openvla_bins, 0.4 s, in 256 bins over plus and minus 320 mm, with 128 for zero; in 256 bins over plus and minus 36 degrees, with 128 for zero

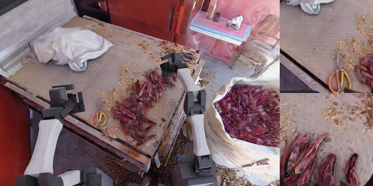R 196 -135 1191, -29 -13 95, 88 -41 22, 54. L -338 79 874, -5 -20 98, 99 -11 3, 73. Camera 971, -3 -57 -82

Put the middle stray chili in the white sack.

128 133 139 127 128 127 193 128 128 128 128 128 128 251
